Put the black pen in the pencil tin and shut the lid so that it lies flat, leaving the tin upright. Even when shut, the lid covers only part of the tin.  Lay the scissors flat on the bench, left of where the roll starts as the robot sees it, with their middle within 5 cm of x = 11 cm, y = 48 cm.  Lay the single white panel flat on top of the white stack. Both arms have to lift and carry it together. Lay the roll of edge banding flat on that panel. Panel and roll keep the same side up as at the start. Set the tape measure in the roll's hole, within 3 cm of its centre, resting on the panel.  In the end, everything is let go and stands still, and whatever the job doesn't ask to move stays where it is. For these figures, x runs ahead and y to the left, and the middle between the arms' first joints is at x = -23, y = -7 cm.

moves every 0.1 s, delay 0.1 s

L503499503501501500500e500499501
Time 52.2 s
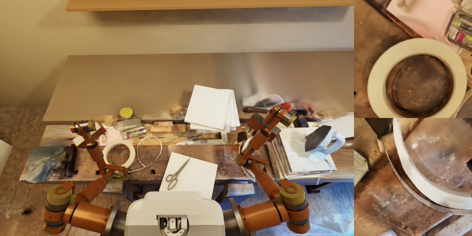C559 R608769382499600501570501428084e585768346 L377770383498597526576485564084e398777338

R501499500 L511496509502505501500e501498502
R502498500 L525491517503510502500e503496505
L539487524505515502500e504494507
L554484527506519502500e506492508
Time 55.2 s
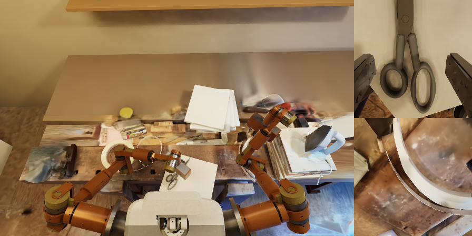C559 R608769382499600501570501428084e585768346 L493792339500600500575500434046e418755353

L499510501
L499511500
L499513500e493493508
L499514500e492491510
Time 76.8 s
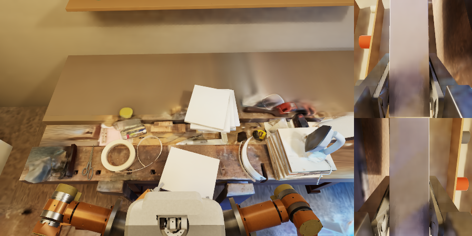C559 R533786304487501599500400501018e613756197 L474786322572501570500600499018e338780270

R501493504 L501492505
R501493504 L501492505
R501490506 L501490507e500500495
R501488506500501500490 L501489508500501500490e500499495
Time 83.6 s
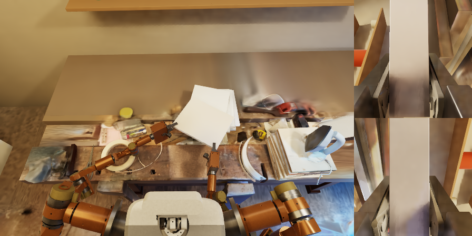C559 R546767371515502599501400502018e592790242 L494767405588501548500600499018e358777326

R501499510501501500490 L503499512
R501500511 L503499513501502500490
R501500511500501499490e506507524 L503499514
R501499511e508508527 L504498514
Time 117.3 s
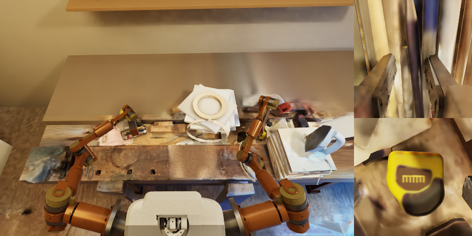C559 R636802411530594484453500412070e585764350 L419821423500600502529502404018e363750359

L500489499
L500487499
L501489500
L500489501
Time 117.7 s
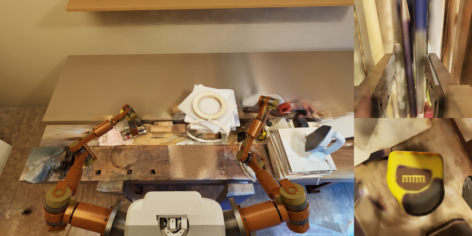C559 R636802411530594484453500412070e585764350 L419818421500600501529501404018e362749359

L500487500
L500485500
L500489500
L500495501
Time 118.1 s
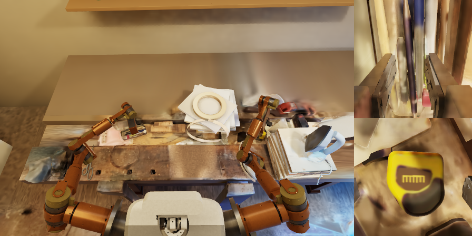C559 R636802411530594484453500412070e585764350 L419812421500600501529501404018e362747360

hold
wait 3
L500499501e500501499
L499495504500501498500e499502499
L497490509501502496500e498503497
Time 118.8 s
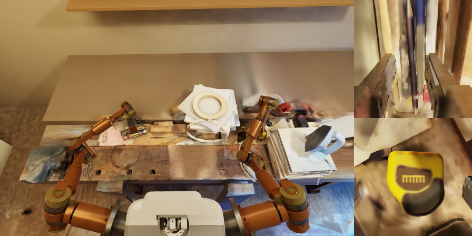C559 R636802411530594484453500412070e585764350 L419811422500600501529501404018e361747360

L493485513501502494500e498505496
L490482515501503493500e499507495
L487481516502504492500e499509495
L483482516502504490500e499510493
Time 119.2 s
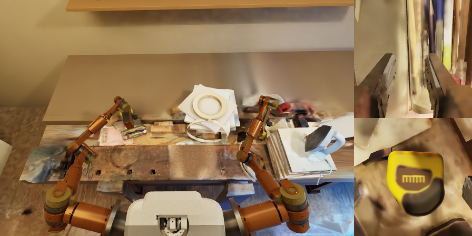C559 R636802411530594484453500412070e585764350 L415804428510599503524500403018e361749359

L478484514501503489500e499511493
L474487511501504489500e500512492
L472491508501504489500e501513492
L470496505501504488500e502514491
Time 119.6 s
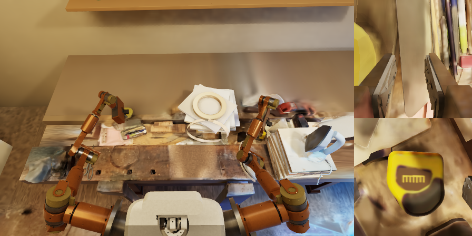C559 R636802411530594484453500412070e585764350 L403797434528596504517499401018e360754355

L470501501501504487500e502515490
L471506496501504487500e503515490
L474509492501504487500e503515490
L477512490501503488500e504514490
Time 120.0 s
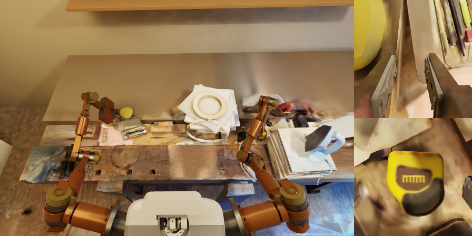C559 R636802411530594484453500412070e585764350 L392798434544590503510499400018e361759352

L480514488502503489500e504513491
L484514487502503489500e504512491
L488514487501502490500e504509493
L492512489501502492500e504507495
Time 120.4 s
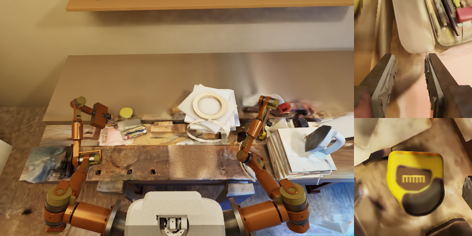C559 R636802411530594484453500412070e585764350 L383804428560580503504501400018e363765348

L495509491500502495500e503505497
L498505495500501497500e502503498
L500502498e501502499
hold
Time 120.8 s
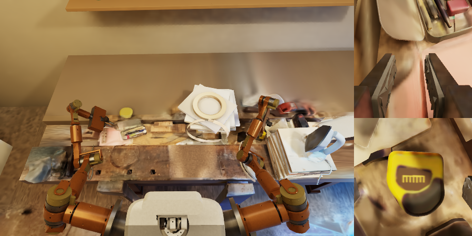C559 R636802411530594484453500412070e585764350 L382807426564577502503501400018e364767347

hold
hold
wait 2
L504504500500500500537
L508509500500500500537
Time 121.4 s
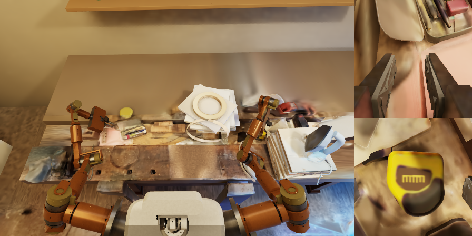C559 R636802411530594484453500412070e585764350 L382807426564577502503501400039e364767347

L509511500500500500516
L509511500
L506507500
L505507500
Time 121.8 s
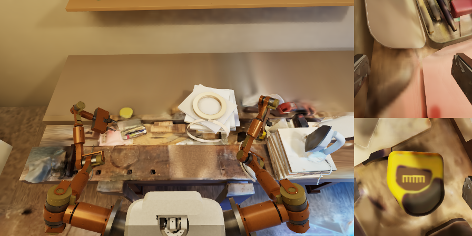C559 R636802411530594484453500412070e585764350 L386811426564577502502501400055e366769346

L508509500
L509511500
L509511500
L505507500
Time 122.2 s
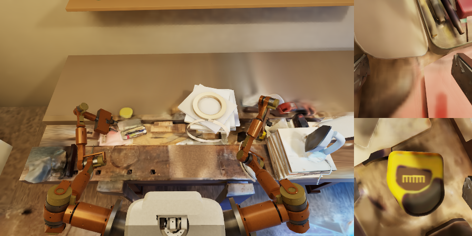C559 R636802411530594484453500412070e585764350 L389816426564577502503501400055e368770345

L504498496
L504492492
L503491491
L504491491
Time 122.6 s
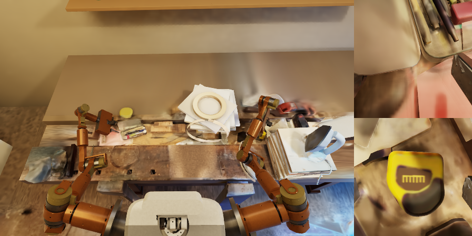C559 R636802411530594484453500412070e585764350 L390814424564577502503501400055e369771343

L503493493
L505494492
L507494490
L507495489
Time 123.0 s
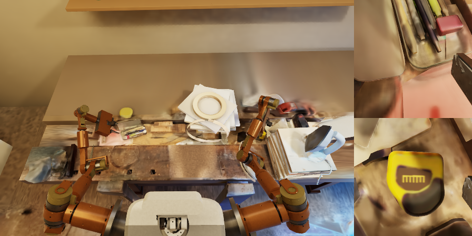C559 R636802411530594484453500412070e585764350 L393810420564577502503501400055e371774340

L507495490
L507495490
L508498490
L509501490
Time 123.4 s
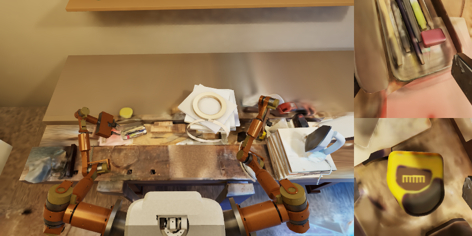C559 R636802411530594484453500412070e585764350 L395809416564577502503501400055e373777338

L510501489
L509501489
L506501493
L505504494
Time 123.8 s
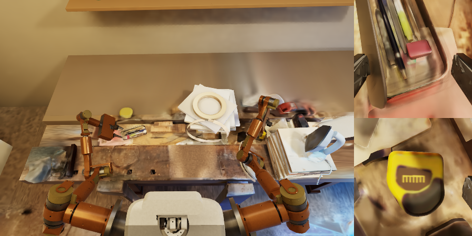C559 R636802411530594484453500412070e585764350 L400809412564577502502501400055e377780333

L507507492
L508508490
L507508490
L505506494
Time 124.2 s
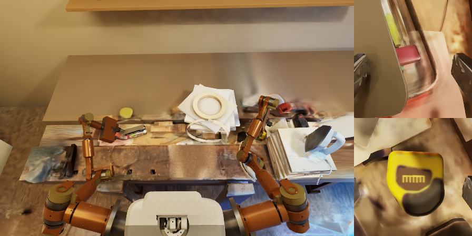C559 R636802411530594484453500412070e585764350 L402811408564577502502501400055e378782330

L503508497
L502512497
L502513497
L502503498
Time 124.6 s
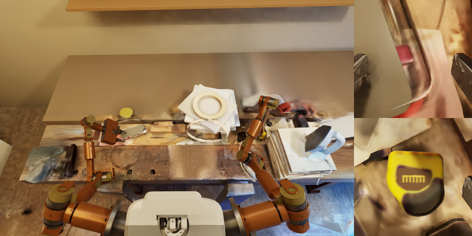C559 R636802411530594484453500412070e585764350 L404816407564577502503501400055e379783328

L500492500
L498488500
L497486500
L496486500
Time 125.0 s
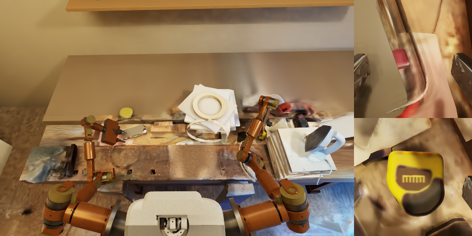C559 R636802411530594484453500412070e585764350 L404812406564577502502500400055e379783328

L496487500
L497487501
L497487501
L496487500
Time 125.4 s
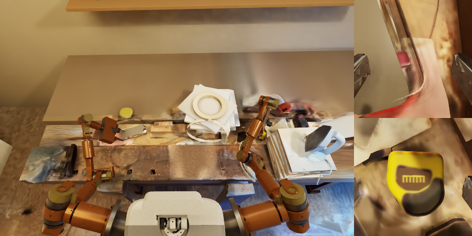C559 R636802411530594484453500412070e585764350 L402807406564577502502501400055e378782330

L496487500e493497503
L498493500
hold
hold
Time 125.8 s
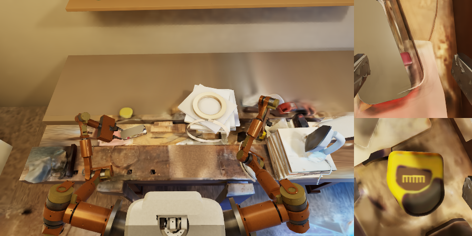C559 R636802411530594484453500412070e585764349 L401803406564577502502501400055e377781331

hold
R500506499501501502514
R500512499502502504514
R500514498503502504500
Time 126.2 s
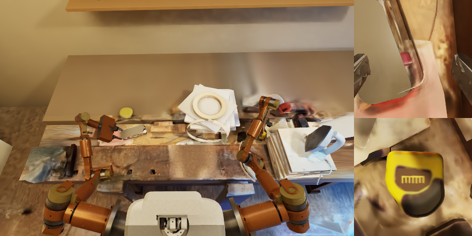C559 R636804410528595484451500413083e586764349 L401803406564577502502501400055e377781331

R501509498502502503500
R501510498501502503500
R500513499502501503500
R500514499502501503500
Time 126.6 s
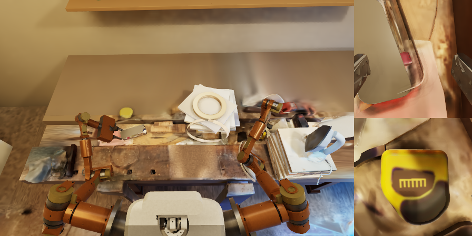C559 R637809410523596487449500414084e587766347 L401803406564577502502501400055e377781331

R500514498502502504500
R500513498502502504500
R500514499
R500514499
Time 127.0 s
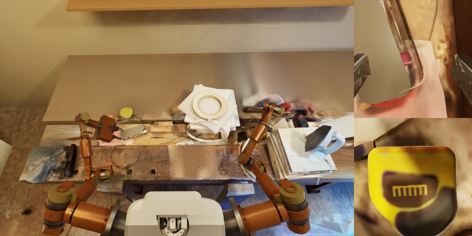C559 R637815409518598489447500415084e587768346 L401803406564577502502501400055e377781331

R500514500
R500512500
R500507499
R500505500
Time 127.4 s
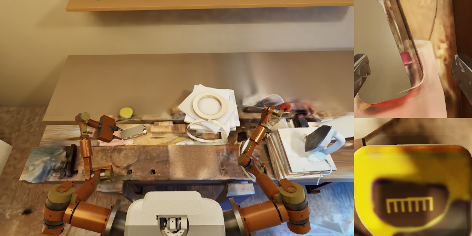C559 R637820409518598489447500415084e587769344 L401803406564577502502501400055e377781331

R500503500500500500495
R500501500500500500495
R500500500500500500490
R500500500500500500490
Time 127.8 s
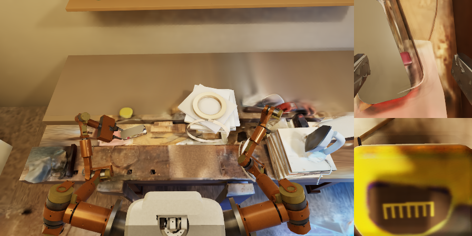C559 R637820409518598489447500415075e587769344 L401803406564577502502501400055e377781331

R499500500500500500490
R500500500500500500490
R500500500500500500495
R500500500500500500495
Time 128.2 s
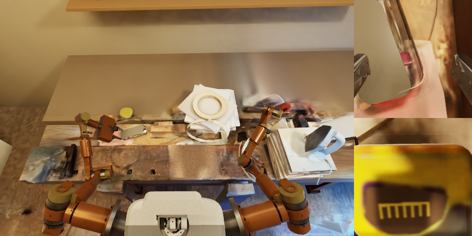C559 R637820409518598489447500415073e587769344 L401803406564577502502501400055e377781331

R500494500500500500495
R500488500500500500505
R500486500
R500486501
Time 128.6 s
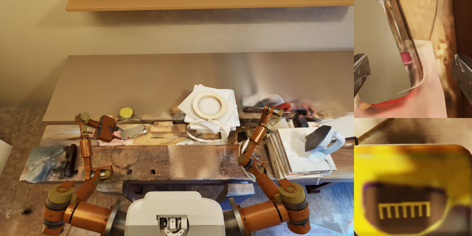C559 R636818409517598489447500415073e587769345 L401803406564577502502501400055e377781331

R500486500
R500492500
R500492500
R500488500
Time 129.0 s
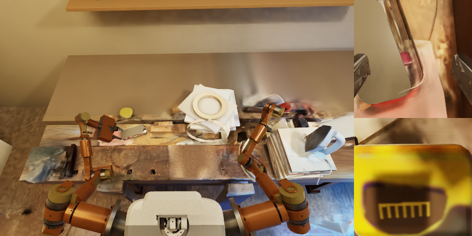C559 R636813409517598489447499415073e587767346 L401803406564577502502501400055e377781331

R500486501
R500486500
R500486500
R500492500
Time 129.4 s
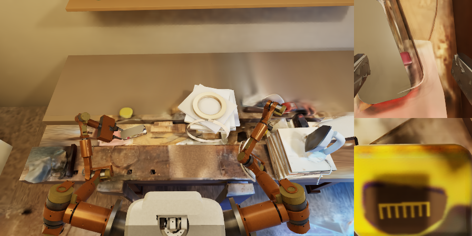C559 R636807409517598489447499415073e587766347 L401803406564577502502501400055e377781331

R501498500
hold
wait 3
R493491509500496500500e498495505
R475469528501485501500e493482517
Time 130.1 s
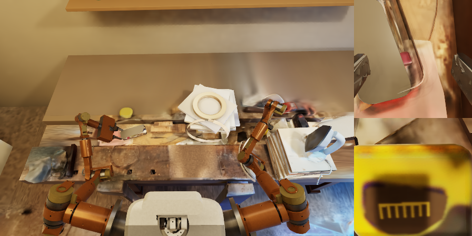C559 R635805410518598489449499414073e586763351 L401803406564577502502501400055e377781331

R456443547501473502500e487466529
R446425553501467501500e484454535
R447418548501467499500e483451533
R457427535501472498500e486456527
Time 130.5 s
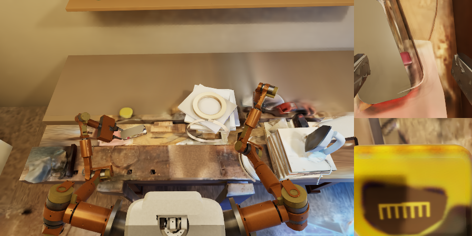C559 R614776430519598498494500400073e581750361 L401803406564577502502501400055e377781331

R474452519501483499500e491471516
R490481507500494500500e497488506
R499497502
hold
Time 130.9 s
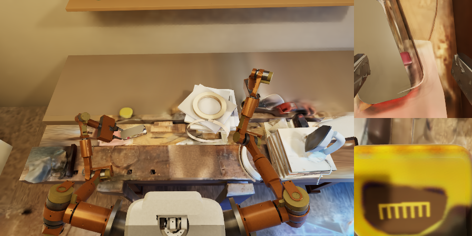C559 R607764435520598502509500400073e578740366 L401803406564577502502501400055e377781331

hold
hold
R497499501501498500500e499502499
R489497506502491500500e499502499
R479494512503482500500e500502499
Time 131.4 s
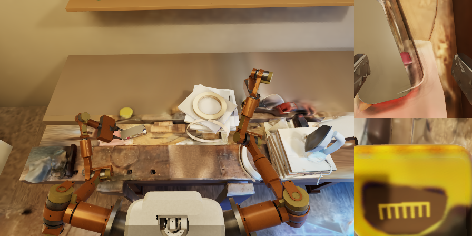C559 R606763436520598504515501401073e578741366 L401803406564577502502501400055e377781331

R469491516503474501500e500502499
R460490517504467500500e500503499
R452489516505462500500e501505498
R446491513504459499500e501504499
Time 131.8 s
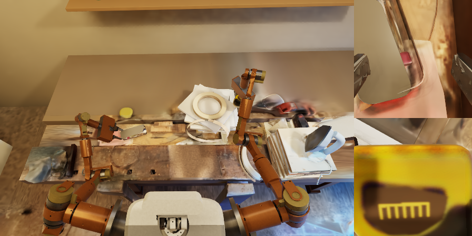C559 R588759443514597518561506421073e578742365 L401803406564577502502501400055e377781331

R443492508504457497500e501504499
R441494503503456496500e502505499
R441498497503457496500e502504499
R446500492502460496500e502505498
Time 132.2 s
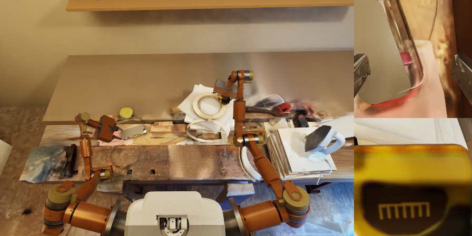C559 R566757445504596528595506469073e579744365 L401803406564577502502501400055e377781331

R453502489501465496500e502504499
R461504489501471497500e502504499
R471504490501478498500e501503499
R484502494501487499500e501502499
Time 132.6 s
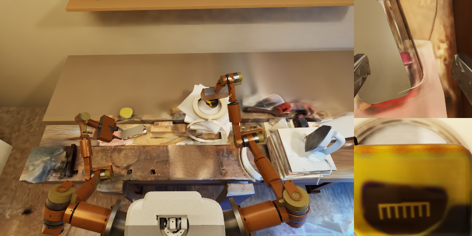C559 R546758441494595529598501519073e579746364 L401803406564577502502501400055e377781331

R495500498500496500500e501500500
hold
hold
hold
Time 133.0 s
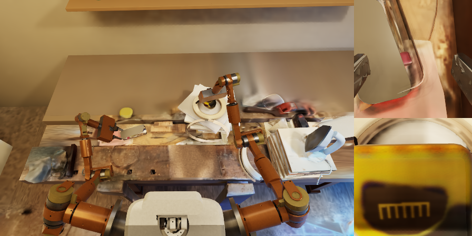C559 R544758439492595529597500526073e580747364 L401803406564577502502501400055e377781331

hold
R504505499
R507510498
R509511498
R506507499
R503508500
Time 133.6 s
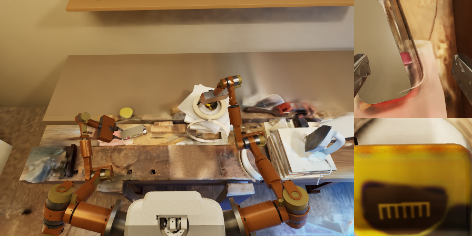C559 R547762439492595529597500526073e582749362 L401803406564577502502501400055e377781331

R502512499
R502514499
R501510500
R500505500e495504496
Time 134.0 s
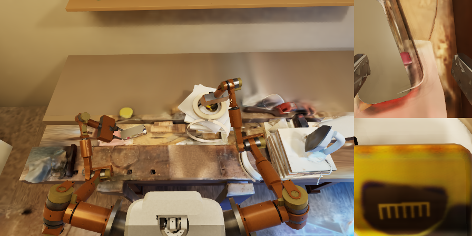C559 R548767439492595529597501525074e582752361 L401803406564577502502501400055e377781331

R500504500e494504496
R500503500500500500514
R500501500500500500511
hold
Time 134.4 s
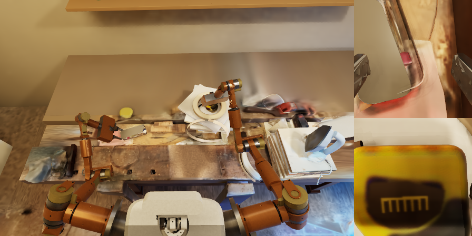C559 R548767439492595530597500526084e582752360 L401803406564577502502501400055e377781331

hold
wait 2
R500494500
R500488500
R500486500
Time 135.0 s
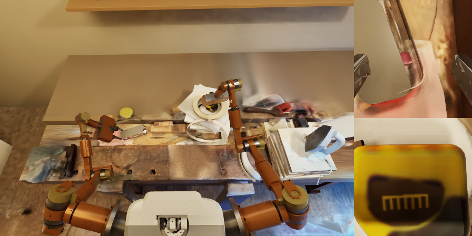C559 R548766439492595529597500526084e581752361 L401803406564577502502501400055e377781331

R500486500
R500486500
R500487500
R500487500
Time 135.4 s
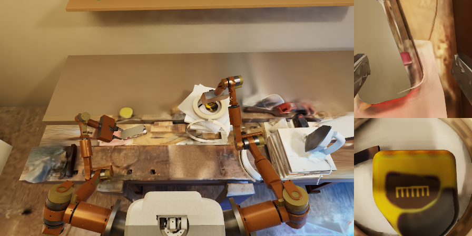C559 R547760439491595529597501526084e580749363 L401803406564577502502501400055e377781331

R500486500
R499485500
R500486501
R500486501
